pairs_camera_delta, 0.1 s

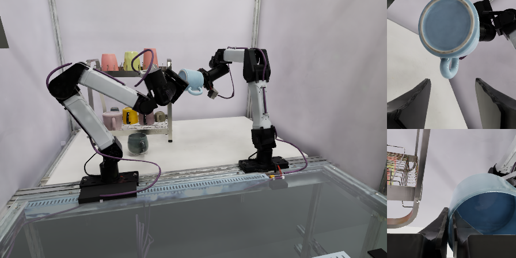R -15 -237 1169, -86 50 -10, 37 48 -79, 5. L -53 -175 1002, 14 -47 87, 60 -66 -45, 54. Camera 469, 0 -95 -31

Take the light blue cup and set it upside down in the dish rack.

R: position x=-4 y=-8 z=-25 rotation rx=-11.7 ry=-3.2 rz=+3.7 grip=-5 | L: position x=+10 y=-11 z=-6 rotation rx=+1.6 ry=+0.3 rz=-0.6 grip=+1
